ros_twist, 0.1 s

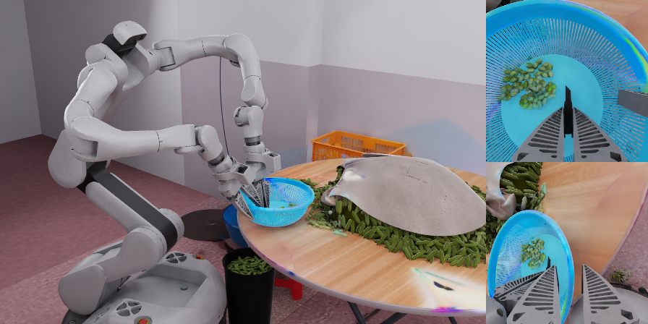R 512 -96 73, 36 40 -84, -22 -84 -50, 45. L 513 6 30, 19 -7 -98, -33 -95 1, 13. Camera 1030 -1601 825, -33 88 -34, 94 35 0

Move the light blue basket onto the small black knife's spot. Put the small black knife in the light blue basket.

right_twist: {linear: {x: 0.005, y: -0.009, z: 0.019}, angular: {x: 0.00, y: 0.02, z: -0.02}}
right_gripper: {position: 0.050}
left_twist: {linear: {x: 0.006, y: 0.003, z: 0.028}, angular: {x: 0.00, y: 0.00, z: 0.00}}
left_gripper: {position: 0.029}
